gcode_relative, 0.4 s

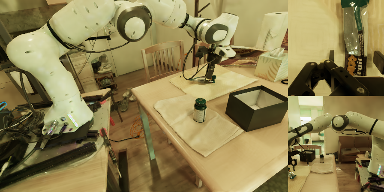R 732 123 35, -18 11 -98, 54 84 -1, 69. Camera 278 -572 462, 8 84 -54, 97 -18 -14

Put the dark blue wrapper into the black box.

G91 G1 X0.5 Y-0.7 Z0.7 A0.0 B0.0 C0.0 S68.2
